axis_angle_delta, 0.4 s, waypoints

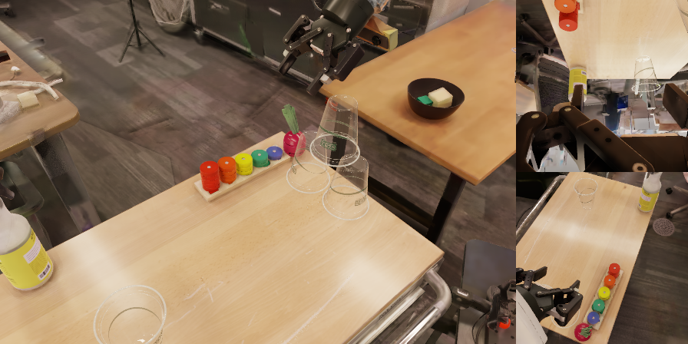R 587 -185 243, 36 63 -68, -88 47 -3, 75. Camera 378 400 620, 31 -65 -69, -90 -43 0

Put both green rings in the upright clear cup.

position: 6.8 -1.4 -11.4; rotation: -0.86 0.51 -0.03 41.3; gripper: 6.6
